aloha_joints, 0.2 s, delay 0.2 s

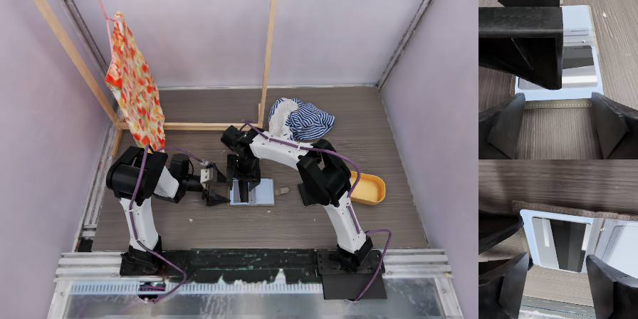R joints 46 126 95 -53 -5 47, 258 30 31, 1 15 -99, 0 -99 -15, 61. L joints -15 112 27 47 71 38, 249 77 20, -1 -98 -20, -100 1 0, 71. Camera -169 20 968, 50 1 -87, -1 -100 -2
[-0.266, 1.961, 0.472, 0.819, 1.242, 0.656, 0.81, 0.811, 2.195, 1.661, -0.917, -0.085, 0.819, 0.70]

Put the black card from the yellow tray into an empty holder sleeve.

[-0.265, 1.961, 0.472, 0.818, 1.242, 0.656, 0.81, 0.797, 2.174, 1.634, -0.964, -0.063, 0.803, 0.69]
